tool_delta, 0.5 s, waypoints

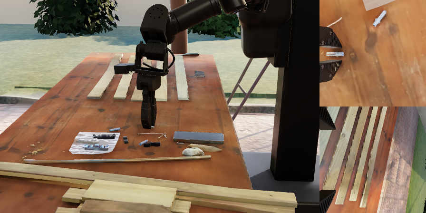R 164 261 2569, -77 60 -23, -30 -1 95, 108. L -30 503 1485, 0 100 0, 34 0 94, 24. Camera 516, 0 29 96, 100 -1 0

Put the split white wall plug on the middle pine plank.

L501499503500500500498
